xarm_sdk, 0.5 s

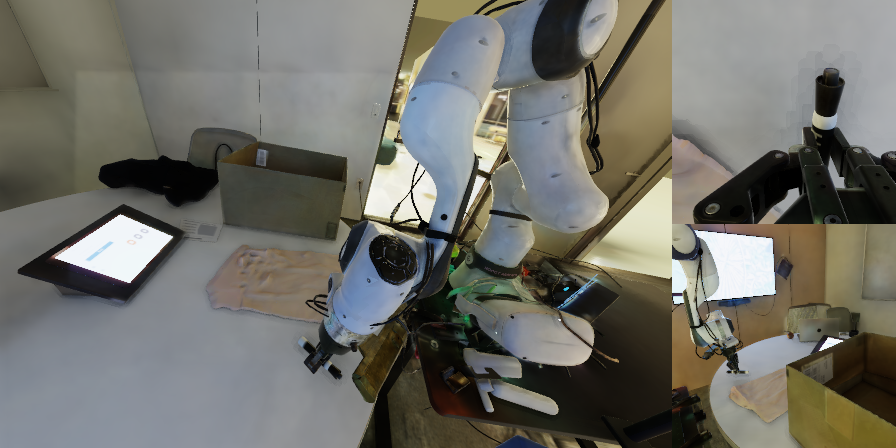R 431 285 14, 19 -9 -98, 52 85 2, 17. Camera 442 538 513, 3 -85 -52, -98 -13 15
arm.set_servo_cartesian([431.4, 285.5, 14.2, 178.7, 11.9, 148.3])
arm.set_gripper_position(163)

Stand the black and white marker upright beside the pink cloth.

arm.set_servo_cartesian([468.7, 303.5, 60.5, 172.1, -12.1, 139.2])
arm.set_gripper_position(0)
